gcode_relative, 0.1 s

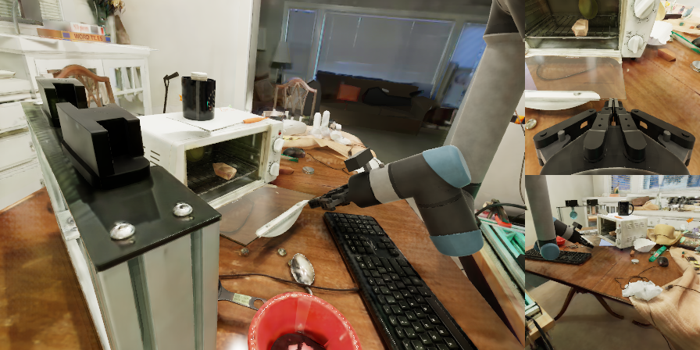R 517 -12 54, 74 -22 -63, -29 -96 0, 1. Camera 481 553 378, 28 -85 -44, -93 -36 11

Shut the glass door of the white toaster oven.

G91 G1 X1.5 Y-0.4 Z5.7 A-0.4 B-0.9 C0.0 S0.1
